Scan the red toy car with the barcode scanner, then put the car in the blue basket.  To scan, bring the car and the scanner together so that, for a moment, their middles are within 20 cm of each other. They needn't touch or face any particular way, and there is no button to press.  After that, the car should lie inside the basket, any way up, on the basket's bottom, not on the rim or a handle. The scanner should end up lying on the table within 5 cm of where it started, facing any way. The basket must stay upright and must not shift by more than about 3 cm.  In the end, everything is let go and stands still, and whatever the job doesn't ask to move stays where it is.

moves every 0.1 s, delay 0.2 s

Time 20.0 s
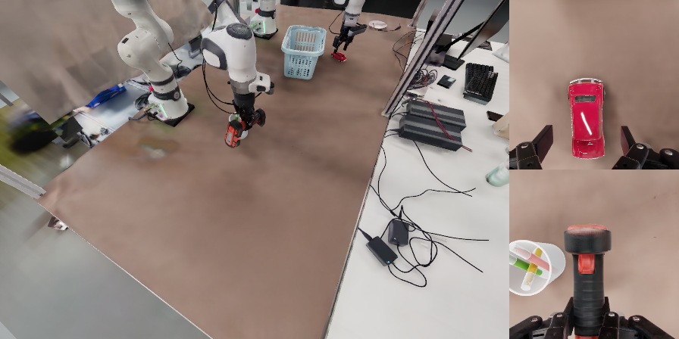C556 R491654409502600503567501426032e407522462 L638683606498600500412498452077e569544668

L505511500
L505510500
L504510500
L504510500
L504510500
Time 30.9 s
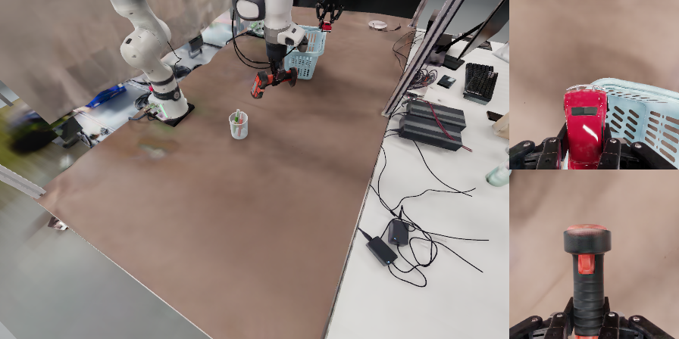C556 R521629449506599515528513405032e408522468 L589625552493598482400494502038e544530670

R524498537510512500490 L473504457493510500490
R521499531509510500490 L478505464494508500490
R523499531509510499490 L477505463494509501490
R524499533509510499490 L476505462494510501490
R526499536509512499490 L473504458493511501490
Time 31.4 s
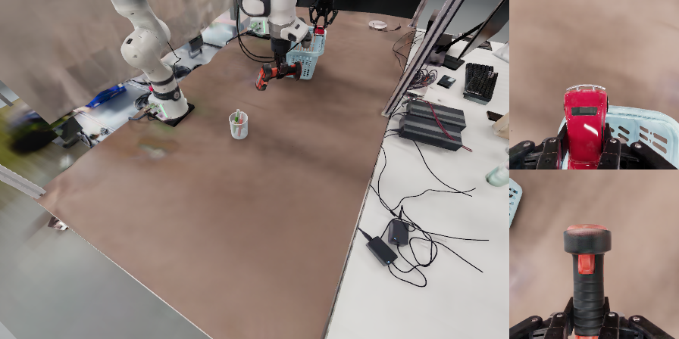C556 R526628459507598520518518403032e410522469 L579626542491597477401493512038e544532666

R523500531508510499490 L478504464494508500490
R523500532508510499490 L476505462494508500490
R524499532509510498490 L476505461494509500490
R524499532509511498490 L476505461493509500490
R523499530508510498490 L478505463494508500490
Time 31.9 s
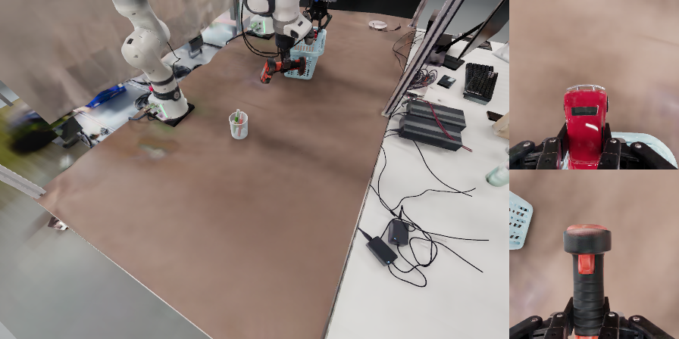C556 R531627468510596525510524403032e412523470 L569626531487596473403493523038e545535661

R521499527508509499490 L481506467495507500490
R519500524507508499490 L485506471495507500490
R517500520507508499490 L489505474496506499490
R516500518506507499490 L491505478496505499490
R514500516506506499490 L493504480496504499490
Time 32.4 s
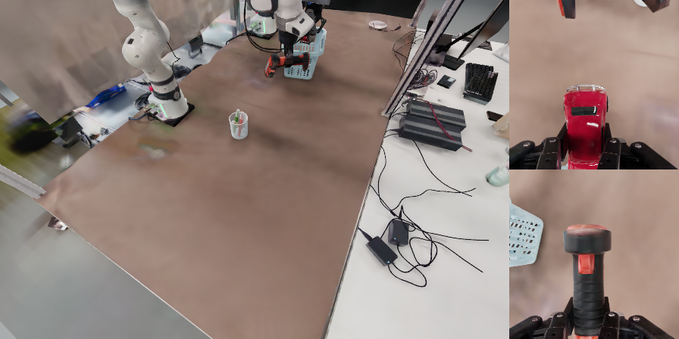C556 R536626476513595528502528404032e414523470 L561626522483594470405493531038e546538656

R514500515506506499490 L493504482497504499490
R513500515506506499490 L493504483497503498490
R513501515506506499490 L493505483497503498490
R513501515506505500490 L493505483497503498490
R512501513505505500490 L496506486497503498490
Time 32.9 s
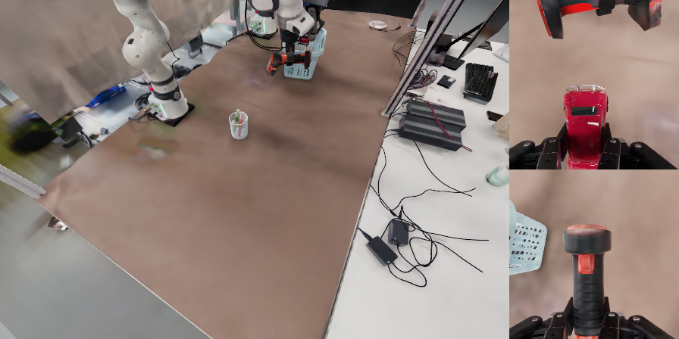C556 R538625479515594529499530405032e415523471 L558626518481593468406493534038e547540654

R511501511505504500490 L498506488498503498490
R510501510505504499490 L500506490498502498490
R510502509505503499490 L501505491498502498490
R509501509505503499490 L501505491
R509502509505503499490 L500505491
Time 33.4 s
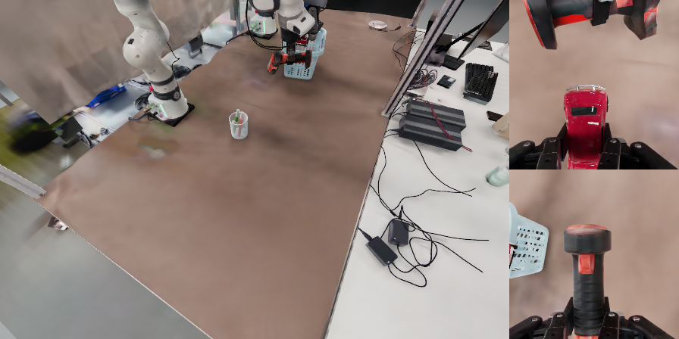C556 R539625480515594530497531405032e416523471 L557626516481593468407493536038e547541653

R508502507504503500490 L500505492
R506502504 L500504494
R503501501 L501502497
R502499499 L502500499
R500498498 L502499501
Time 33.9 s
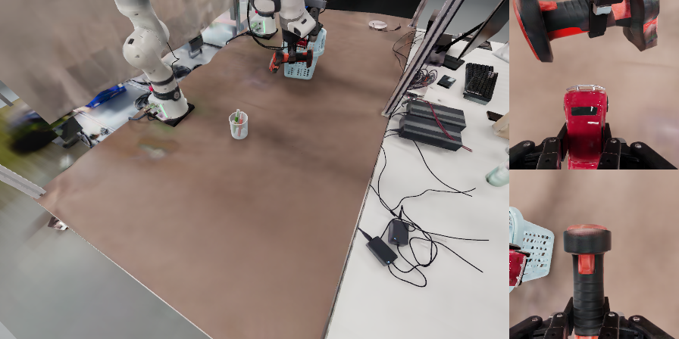C556 R541626483516593533495534406032e417524471 L556628514481592466408495538038e547542652

R499498498 L502499502
R498499500 L501499502
R497499500 L501500502
R497499501 L501500502
R497499500 L501500502
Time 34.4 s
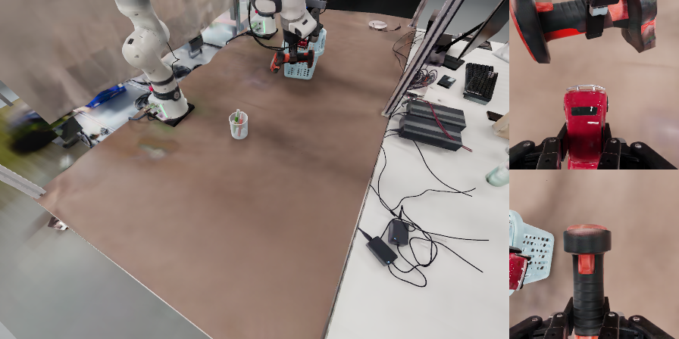C556 R542626482517593534494535406032e418524470 L557628514482592466408495538038e547542652

R497499500 L500499502
R497499500 L500499502
R497499500 L499499502
R497499500 L499499502
R489502487497496500490 L503500514502499499490
R482504474495492501490 L506500526504498498490
R480504471495491500490 L506500529505498498490
R474505462493488501490 L507500540506497498490
R471506457491487501490 L508499548507497497490
R467507454490485501490 L509499554508496497490
R472506462491487501490 L507499548507496498490
R471506462491487501490 L507500549507496498490
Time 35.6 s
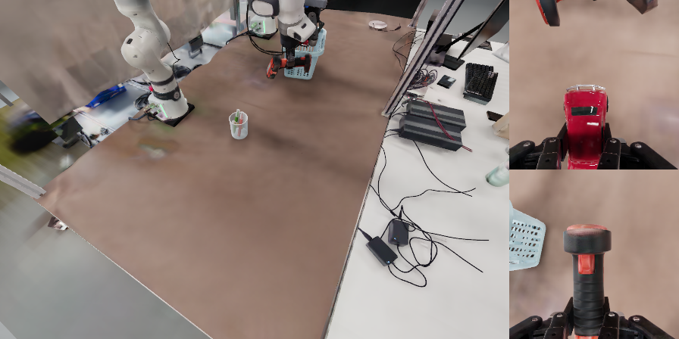C556 R537627472513594532503531405032e416524469 L560628521485594470407496536038e546539655

R470507461491486501490 L506500550507496498490
R468508456490485501490 L507502553508496498490
R472506463491487501490 L505501546507496498490
R471506461491487501490 L506500547507496498490
R470506460491486501490 L506500549507496498490
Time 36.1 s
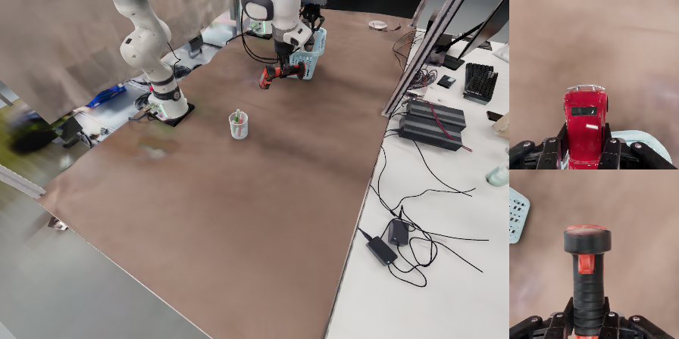C556 R529629459509596526516524404032e413523468 L563629534489597477406497534038e542533662

R467506456490484501490 L507501553507496497490
R471505463492487501490 L506500545506497498490
R470505463492487501490 L506500547506497498490
R470505461491486501490 L506500548507497497490
R467506457490484502490 L507500552507496497490
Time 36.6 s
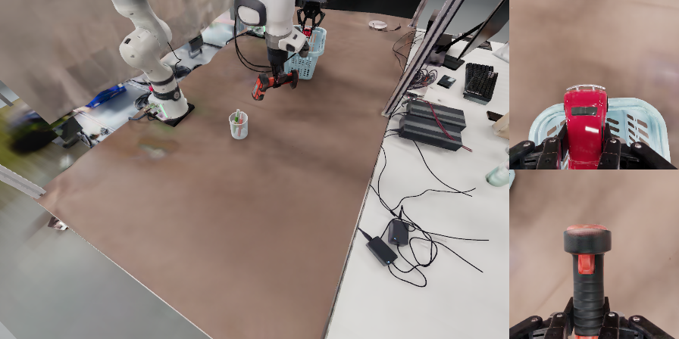C556 R521631446505598519528517405032e410522467 L566629547492598483405497531038e539529669

R472505464492487501490 L506500545506497497490
R472505463492487501490 L506500546506497497490
R471505461491486501490 L507500548507497497490
R471506459490485501490 L507500549507497497490
R474505464491486501490 L506500545506497497490
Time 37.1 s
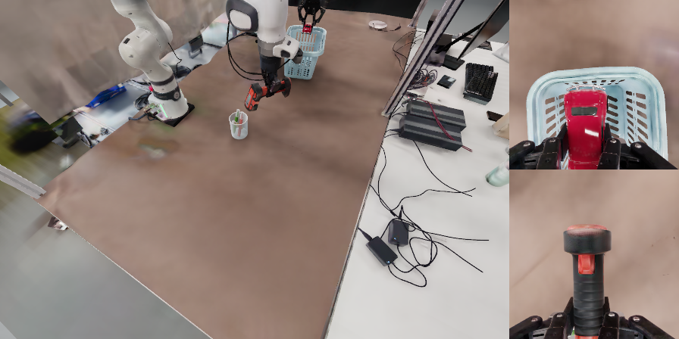C556 R513633433502599513540511409032e408522466 L569629560495599489404498528038e535525675

R477504468492488500490 L505499540505497497490
R481504473493489500490 L503499535505498497490
R484503476493490500490 L503499531504498498490
R486503479494491500490 L502499527504498498490
R487502481494491499490 L502500524503498498490
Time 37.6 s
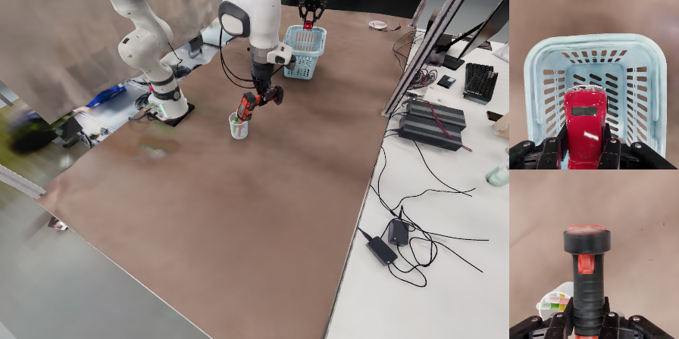C556 R506635423500600507550506413032e406521465 L572630571497600495403499525038e531523680

R488502483494492499490 L502500522503498498490
R488501483494492499490 L501499521503498499490
R488501484494493500490 L501499520503498499490
R489501484495493500490 L501499520503498499490
R490501486495494500490 L501499518502499498490
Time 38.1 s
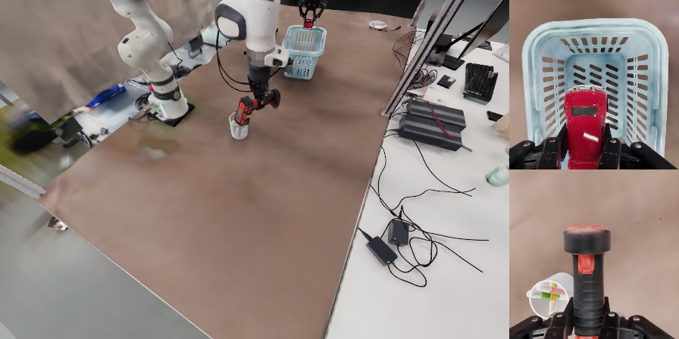C556 R503636418499600504554504416032e405521465 L573630576498600497403499524038e530523682

R492501488495494500490 L500499516
R493501491495495500490 L500498514
R494500492496495499490 L500498512
R495500493496495499490 L500498511
R495500493496495499490 L500499510
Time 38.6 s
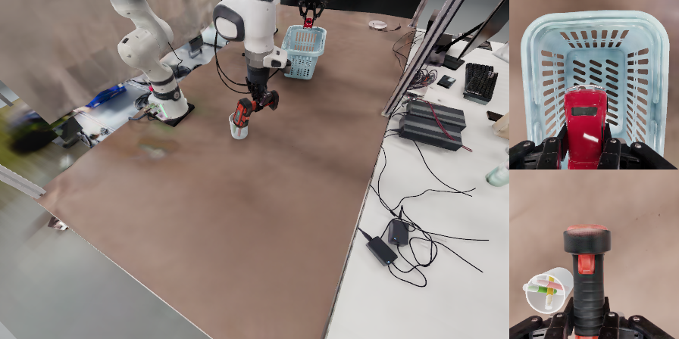C556 R502636416499600503555503417032e405521465 L573630578499600498403499524038e529522683

R495500495497496500490 L499499507
R496500497498497500490 L498499504
L498500501
L498500499
R502500501 L499501498
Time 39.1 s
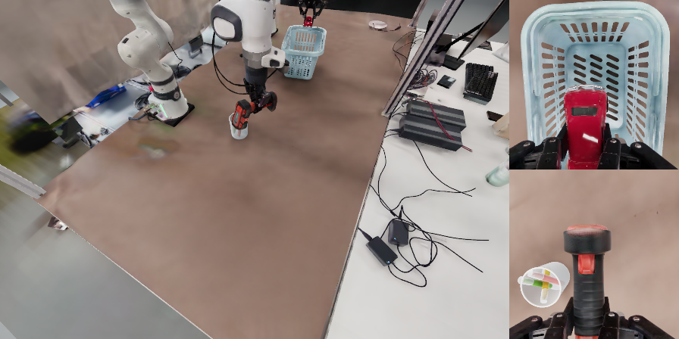C556 R500636414499600500559500419032e404521465 L573629581500600499403501523038e527522685

R502500501 L500501498
L501501498
L501500498
L501500498
L500500498
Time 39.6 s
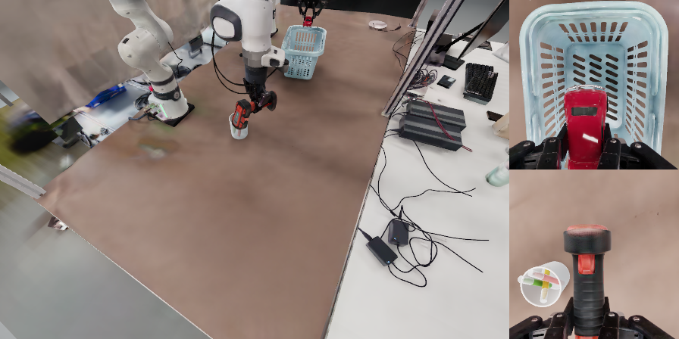C556 R500636414499600500559500420032e403521465 L573629581500600499403501523038e527522685

L500500498
L500500498
R496506496 L499512499
R490513492500499500490 L499523500
R483522487500497500490 L498538501
R477529483500496500490 L498550500
R476531482500496500490 L498552498
R475533481500496501490 L498554497
R475534480500495501490 L499553496
R476533481500495501490 L499550495
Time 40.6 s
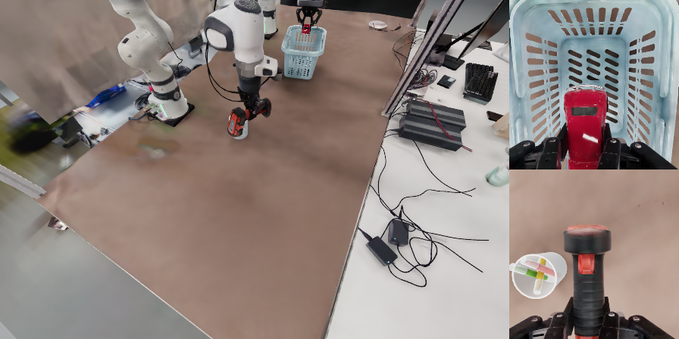C556 R494643410500600500562500421032e403521464 L572641583500600500403500523038e530523682

R477536483500495501490 L499551495
R478539486500495500490 L499552495
R480539489500495500490 L500550495
R483543495500496500490 L500552496
R486545499501496501490 L501553497
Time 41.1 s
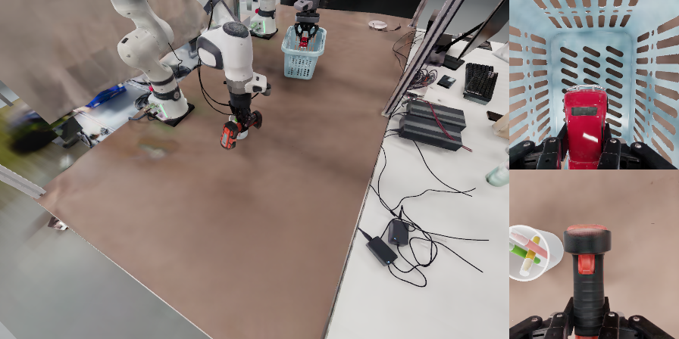C556 R486654404500600499567499425032e405522462 L572658583500600500403500524038e537526675

R490544502501496500490 L501552497
R493542503502497500490 L500547497
R496537502 L499540497
R497532502 L498532497
R499526502 L499525496
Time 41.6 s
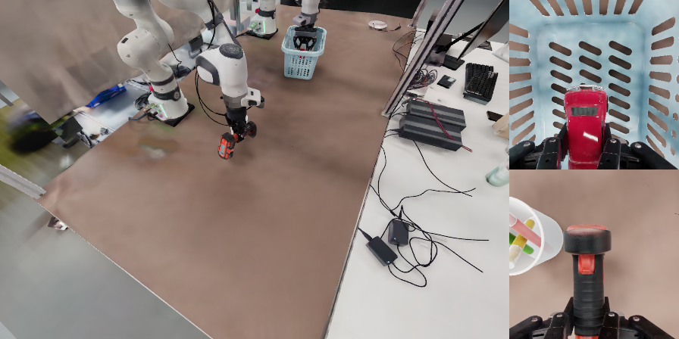C556 R481668404499600498571499430032e412524459 L572675583500600500403500523038e545531668

R500522502 L500520496
R500518503 L501517495
R501516503 L501516495
R501515503 L501516495
R501515503 L501516495
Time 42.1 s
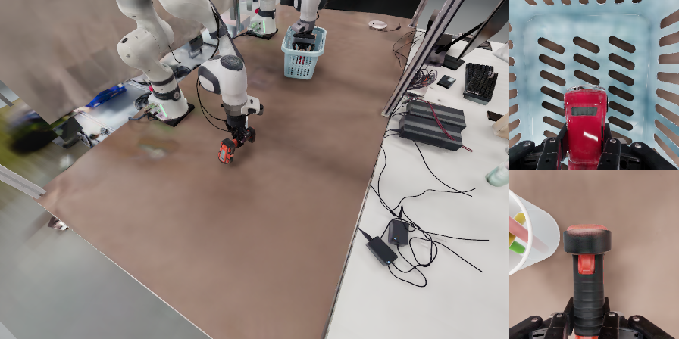C556 R481675404499600498572500431032e418526456 L572682583500600500403499523038e548534664

R501515503 L501516495
R501514503 L501515495
R500512503 L501513495
R500510502502502499540 L501510495499500500521
R500508502502502499540 L501508495499500500521
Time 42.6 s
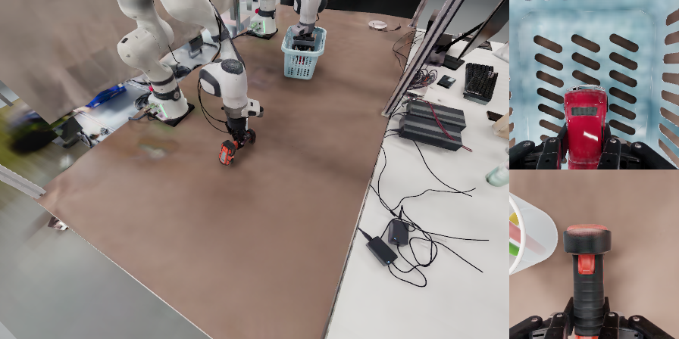C556 R481678404499600498572500431032e420527455 L572685583500600500403499523038e549536662

R501507502502502499540 L501507495499500500521
R500506502502502499534 L501507496499500500514
R500507503502502499522 L500508497
R499507502502501500510 L500508498
R499506501 L499507498
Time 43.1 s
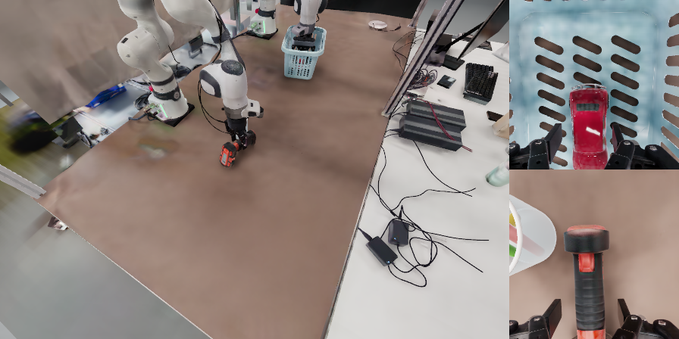C556 R481679404499600498572499430070e421527455 L572686583500600500403500523059e550536661

R499505501 L499504498
R500503500
hold
L501498500
R502498499 L501498501
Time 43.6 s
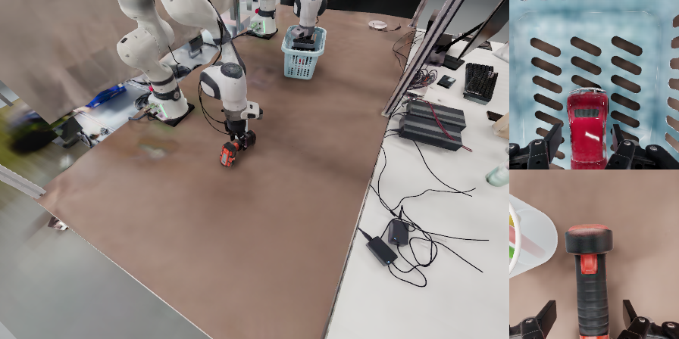C556 R480681405499600500571500430075e422528454 L572688582499600499403499524060e550538660

R501498499 L500498502
L500498502
L499498502
L500498502
L500498502
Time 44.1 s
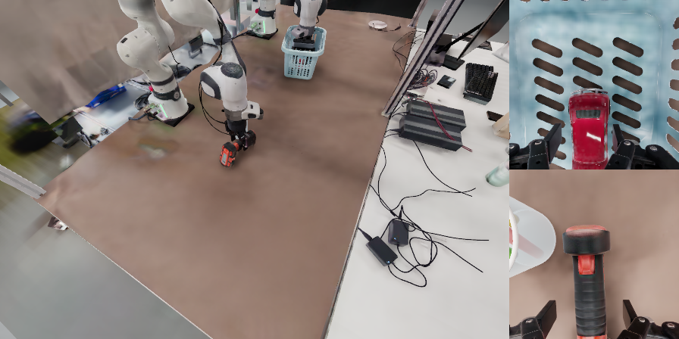C556 R481681405499600500571500430075e422528454 L572688582499600499403500523060e550538660

L500498502
L500498502
L500498502
L499498502
L499498502
L499498502
L499498502
L499498502
L499498502
L499499502
L499499502
L499500502
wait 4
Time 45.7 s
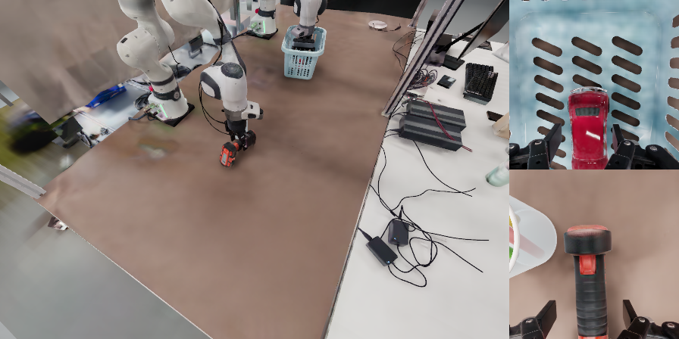C556 R481681405499600500571501430075e421528454 L572688582500600499403500523060e550537661

hold
R500492500 L500489500
R500485500 L500478500
R500471500 L500457500
R500460500 L500441501
R499450501 L500430502
R498445501 L500425503
R497444501 L500425504
R497445501 L500427504
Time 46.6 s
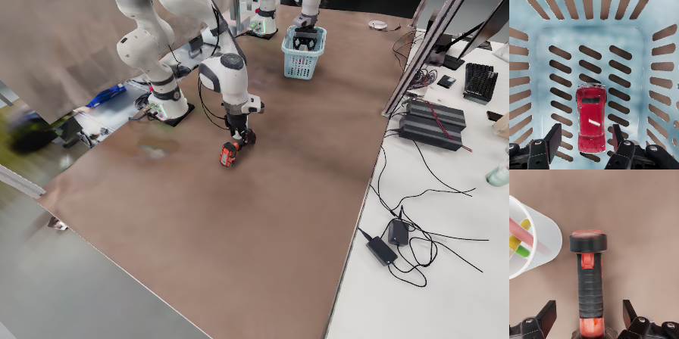C556 R482671404499600501572502431075e415525457 L572672581499600500402499522060e544531668

R497447501 L500429502
R497450500498502500500 L501430500
R497457499497502500500 L502436497
R497464497497502501500 L502441494
R497478497497502501500 L503462493
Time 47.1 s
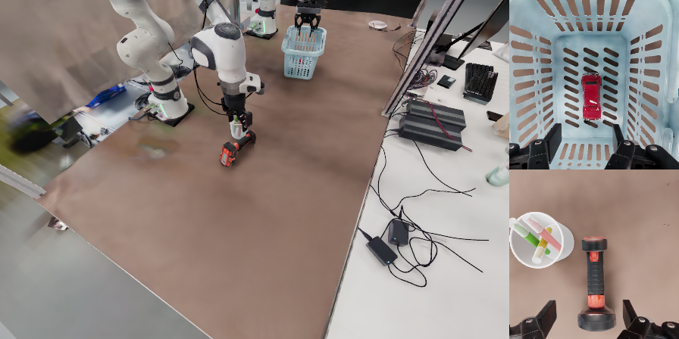C556 R482651405500600502572501431075e401521464 L572645584500600500403500522060e531523681

R497489496497502502500 L503479492
R497497496497502502500 L503493492
R497501495497502502500 L503500492
R498501495497502502500 L503500491
R498501495497502502500 L503500491
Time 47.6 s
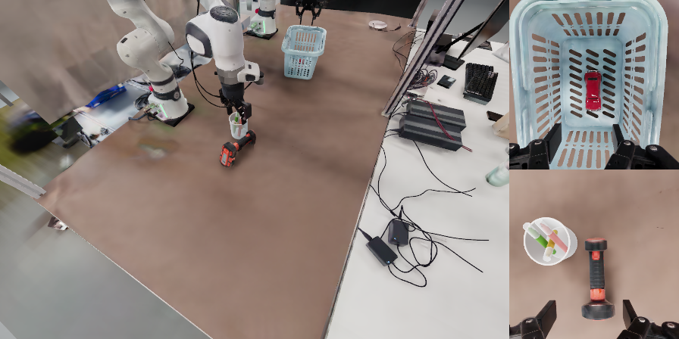C556 R481643406501600502572501431075e395520466 L571632584501600500403501522060e525521687

R499501496498502501500 L503500491
R500501498 L503501491
L502502493
L501503495
L500502497
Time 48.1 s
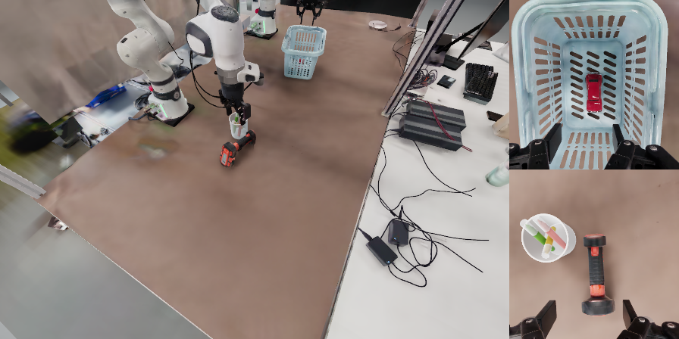C556 R481643405500600500571500429075e395520466 L572632583500600499403500523060e526521686

hold
hold
L500498502
L500499502
L500499502
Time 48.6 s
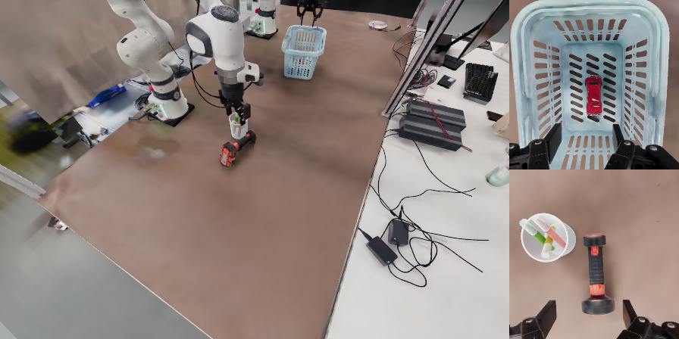C556 R481643405500600500571500429075e395520466 L572633582499600499403499523060e528522685

L500499502
L500499502
L500499502
L500499502
L500499502
L500499502
L500499502
L500499502
L500499502
L500499502
L500499502
L500499502
L500500503
L500501502
L500501502
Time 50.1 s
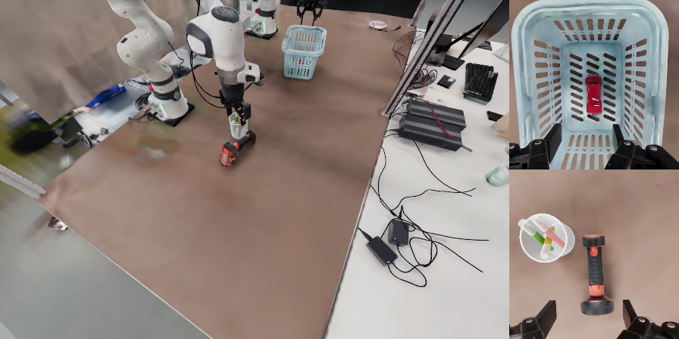C556 R481644405500600500571500429075e396520466 L572632582499600499403499523060e527522685

done
